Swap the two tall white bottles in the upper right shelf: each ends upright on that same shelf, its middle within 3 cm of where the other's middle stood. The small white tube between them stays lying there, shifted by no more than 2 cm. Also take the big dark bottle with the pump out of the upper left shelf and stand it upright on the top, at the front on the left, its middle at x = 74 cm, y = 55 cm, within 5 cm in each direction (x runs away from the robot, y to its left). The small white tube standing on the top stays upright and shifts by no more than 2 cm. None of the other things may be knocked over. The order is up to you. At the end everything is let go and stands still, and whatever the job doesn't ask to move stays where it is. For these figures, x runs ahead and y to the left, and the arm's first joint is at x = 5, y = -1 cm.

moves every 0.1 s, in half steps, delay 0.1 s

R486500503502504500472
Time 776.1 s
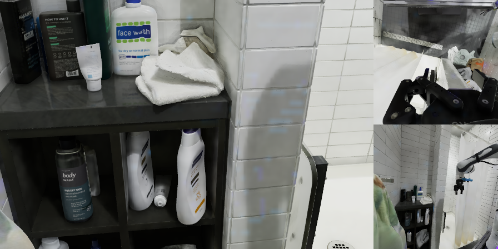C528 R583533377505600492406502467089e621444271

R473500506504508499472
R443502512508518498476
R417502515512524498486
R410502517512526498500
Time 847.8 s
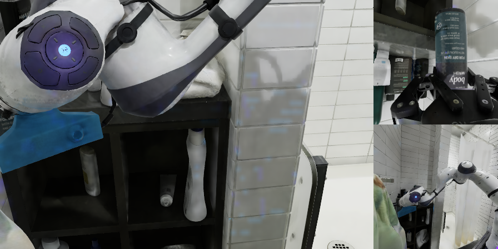C528 R427558395445544571421501439060e566477349

R500384510498490500490
R497412525498492500490
R488452551498494502490
R479478574498494502490
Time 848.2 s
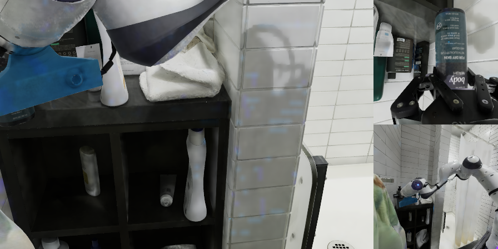C528 R428543398444544570422503437060e571470347

R473490565496494503490
R466500571495494505490
R459506570495494505490
R457506570495494505490
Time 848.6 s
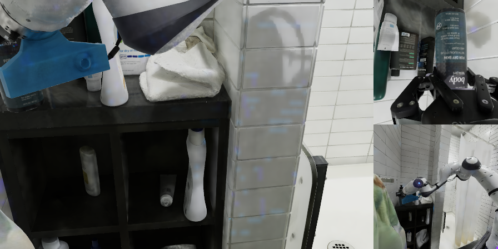C528 R428543406445544571422503437060e571472349

R459504558497494505490
R460504551497494505490
R462504545497494507490
R463502540497494507490
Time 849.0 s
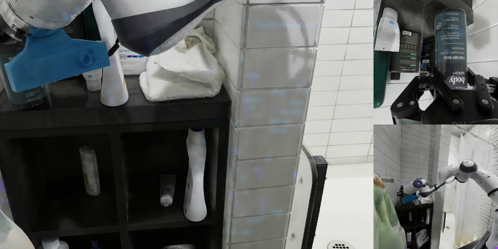C528 R427545413445545570422503437060e570476352

R465502536497494507490
R466500532499494506490
R466504525499494506490
R468508521499494506490
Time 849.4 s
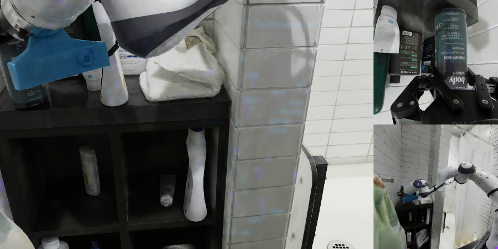C528 R426546416445546570422503437060e569479353

R469510517499494506490
R468508515501494506490
R470502514501494506490
R472502512501494506490
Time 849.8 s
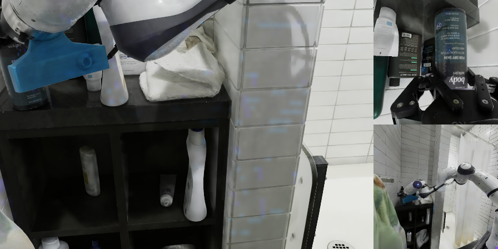C528 R426548417445546570422502437059e569480354

R474502512501494506490
R474502512501494506490
R474502512501494506490
R476502513499496504490
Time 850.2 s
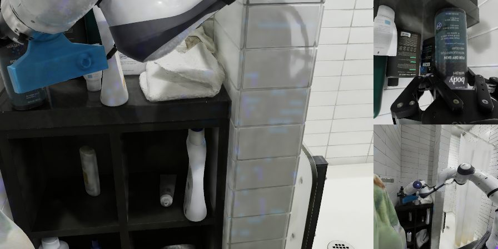C528 R424548417443545569423503436059e568481354

R482502512
R490502510
R497502505
hold
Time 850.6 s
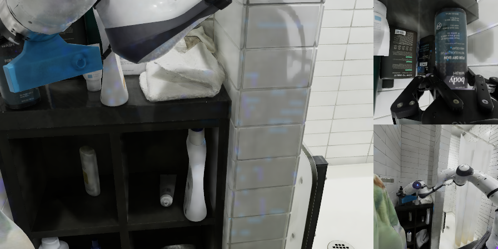C528 R422548418442544568424500435059e567483355

hold
R504500499
R504500499
R504500499
R504500499
R504500499
R504500499
R504500499
R504500499
R504500499
R504500499
R504500499
R504500499
R504500499
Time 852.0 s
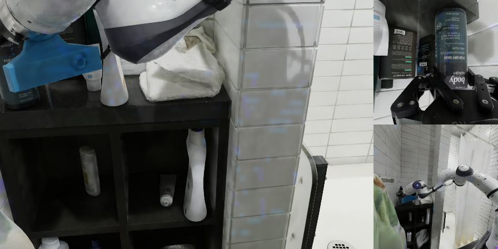C528 R422548418442544568424501435059e566484355

R504500499
R504500499500500500514
R504500499500500500514
R504500499500500500514
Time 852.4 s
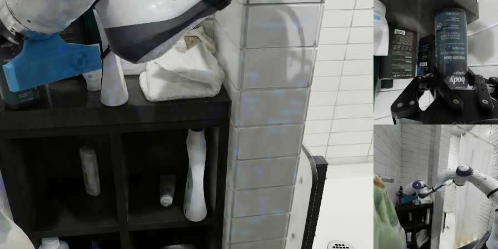C528 R422548418442545568424501435066e566484355

R504500499500500500507
hold
hold
hold
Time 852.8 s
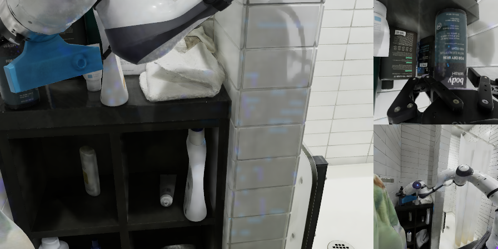C528 R422548418442545568424501435073e566484355

hold
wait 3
R508498490
R515498483
R531498463
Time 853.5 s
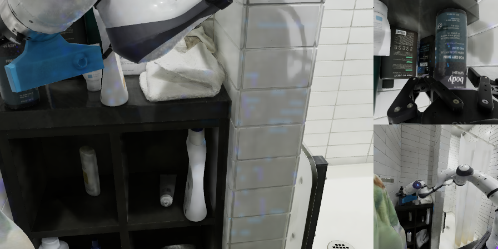C528 R423548418442545568424501435073e567482354

R544494448
R558492435
R566486427
R554486446
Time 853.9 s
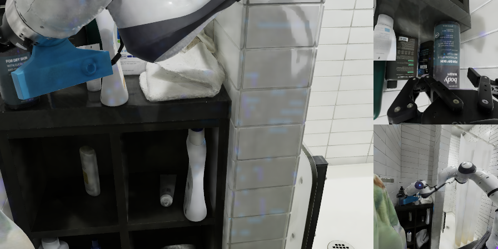C528 R428549411442546567425500434073e570477353

R559486449505506503500
R562486452505510505500
R571488461507518505480
R579488469509524506480
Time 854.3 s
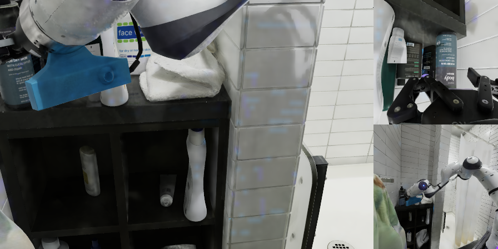C528 R436549404444546569423501436071e575468348

R589488477512532508483
R596488482512538508494
R578488484509532506500
R578486484508532507500
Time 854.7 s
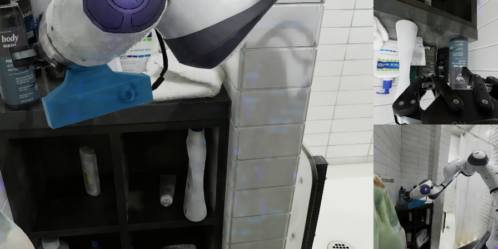C528 R451550401456542580413503451053e578460341

R572484485508532509500
R567486486508530509500
R542486485506520507500
R531486483506516507500
